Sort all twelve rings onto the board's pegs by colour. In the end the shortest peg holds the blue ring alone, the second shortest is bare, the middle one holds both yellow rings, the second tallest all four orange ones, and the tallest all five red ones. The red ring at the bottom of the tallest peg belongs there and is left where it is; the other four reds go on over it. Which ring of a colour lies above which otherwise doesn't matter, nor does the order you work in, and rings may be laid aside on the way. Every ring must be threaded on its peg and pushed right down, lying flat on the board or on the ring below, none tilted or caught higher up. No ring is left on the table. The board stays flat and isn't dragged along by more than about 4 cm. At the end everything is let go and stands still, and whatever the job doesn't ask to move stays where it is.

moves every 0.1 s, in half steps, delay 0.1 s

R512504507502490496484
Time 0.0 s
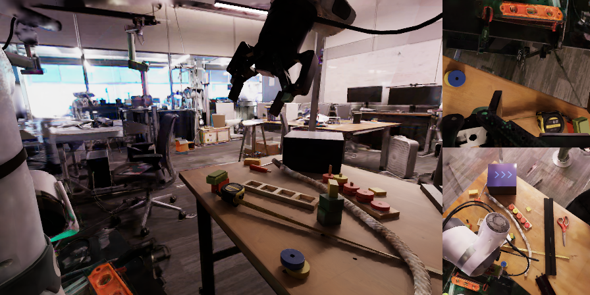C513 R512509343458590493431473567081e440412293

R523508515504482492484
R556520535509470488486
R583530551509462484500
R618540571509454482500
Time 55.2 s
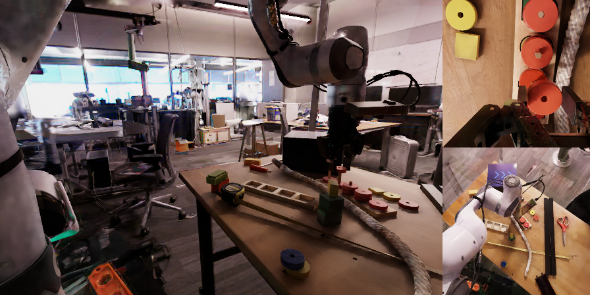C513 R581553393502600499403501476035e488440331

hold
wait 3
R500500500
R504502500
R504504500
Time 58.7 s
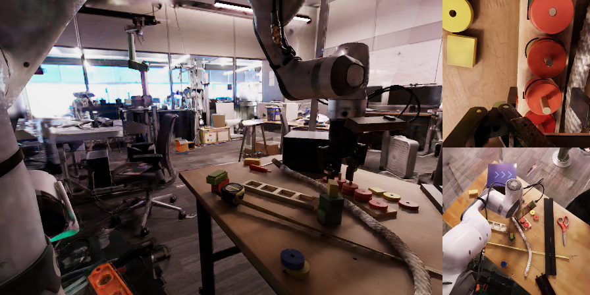C513 R582562394500600499403500477057e492444333

R502466436500500502500
R514476435502504498500
R517490441504508494500
R498508458504506498491
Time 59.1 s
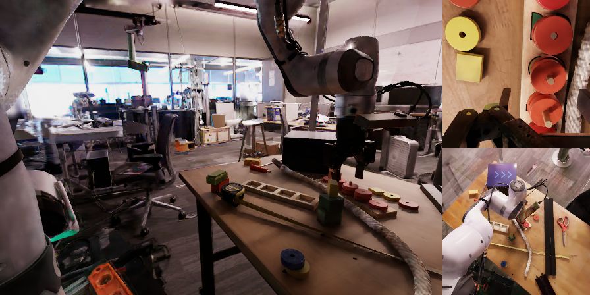C513 R585560388500600499402500478066e492443332

R484520473502504500491
R477516485502502500493
R480508493
R486500495
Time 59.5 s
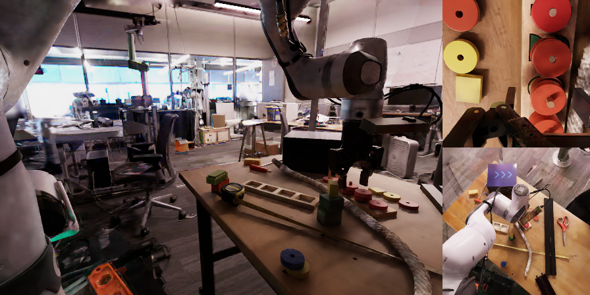C513 R585562384500600499402500480056e492443330

R488496495
R488496497
R486496495
R488494495
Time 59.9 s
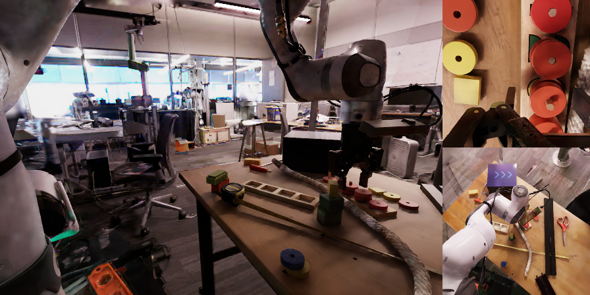C513 R585563384501600500402501480056e492443330

R490492497
R494492500
R498496502
hold
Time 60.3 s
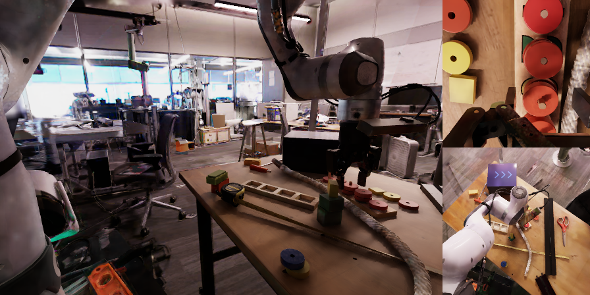C513 R583562383501600500402501480056e491441329

R502504500
R504504500
R504504500
R504504500
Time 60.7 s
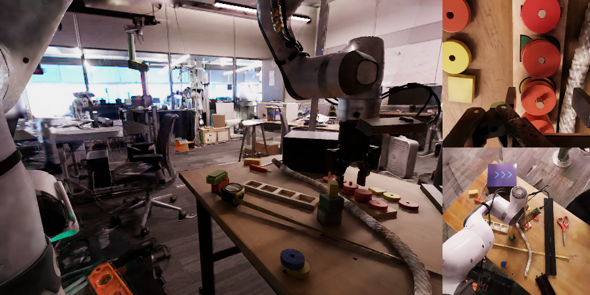C513 R583561383501600500402501480056e491441329

R504504502
R504504502
R504504502
R504504502
R504504502
R502502502500500500471
R500500500500500498471
R500498500500500498474
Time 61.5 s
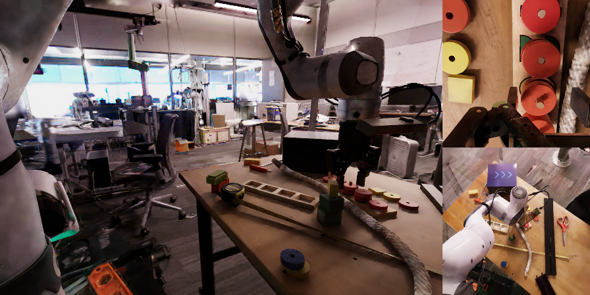C513 R583561383501600501402501481044e491441329

R500498500500500498483
R498500498500500500491
R496500498500500500492
R496500498500500500492
hold
R492488496498500502490
R488474493496498506490
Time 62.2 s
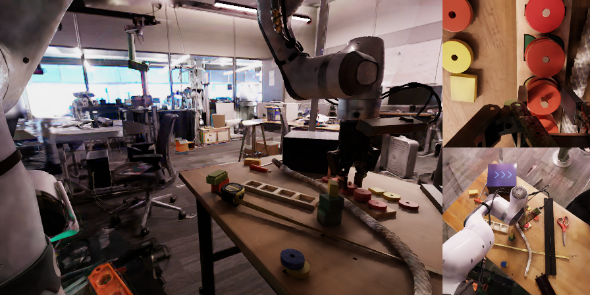C513 R584561383502600501402502481035e491441329

R488454493496498506490
R490436493496498506490
R490424507
R489424519
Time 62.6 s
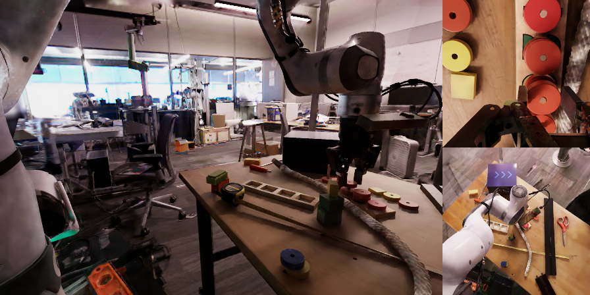C513 R583558383500600500402500481035e490440329

R483446545498498502490
R478468565
R483492553498500500490
R490506533
